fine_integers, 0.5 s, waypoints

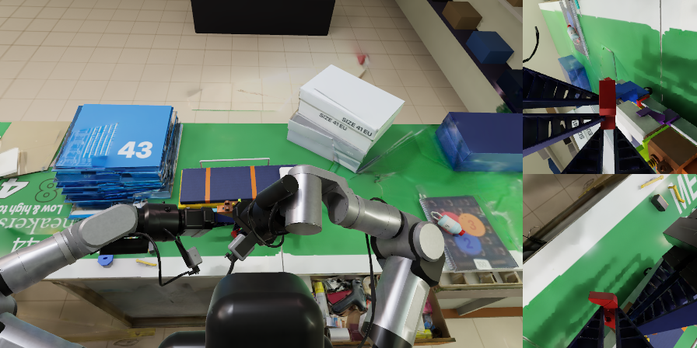R 339 20 199, 12 49 -86, 54 70 47, 12. L 366 29 196, 15 -89 -44, 17 46 -87, 11. Camera -5 -1 922, 59 -6 -81, -4 -100 4
33930,2010,19878,-8873,-28637,-8125,1163,36641,2858,19558,986,24892,-15220,1097

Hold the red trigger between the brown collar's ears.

33846,1751,20303,-8870,-28630,-8145,2663,36568,2785,19509,967,24827,-15256,0
